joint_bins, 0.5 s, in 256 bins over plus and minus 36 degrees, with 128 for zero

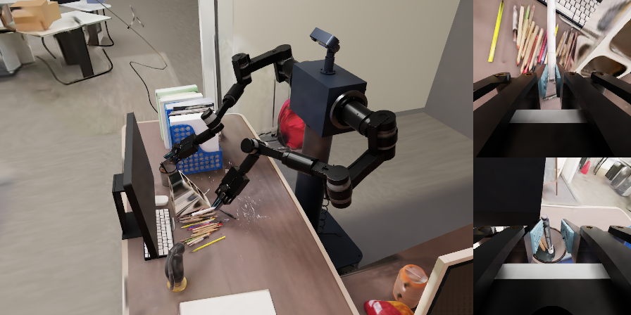R joints -14 94 -42 26 74 72, 708 -241 150, 68 -41 -61, -33 -91 25, 29. L joints 17 73 -79 135 -65 88, 552 94 75, 55 -7 -83, 26 -93 25, 11. Camera 868 1242 1154, -28 -78 -56, -94 34 0

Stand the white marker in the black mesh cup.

136 122 111 134 141 128 115 148 132 96 195 94 43 20
